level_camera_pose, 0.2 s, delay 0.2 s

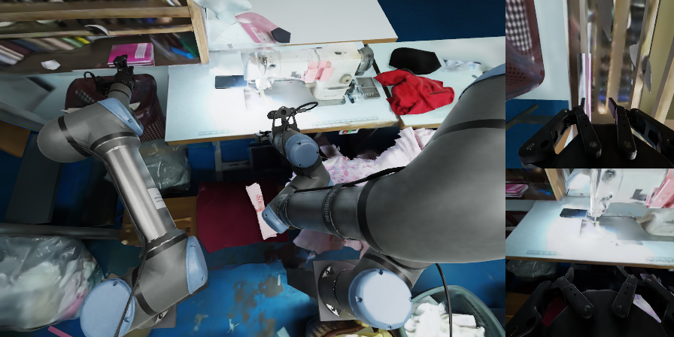R 88 690 453, -15 72 67, 98 0 21, 87. L -542 721 825, -11 8 99, -1 -100 8, 50. Camera 810, 2 92 40, 100 -2 0
R522673363485572567598500521087 L365680456489508599499400508050

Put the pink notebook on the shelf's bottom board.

L364680459489508599499400508050
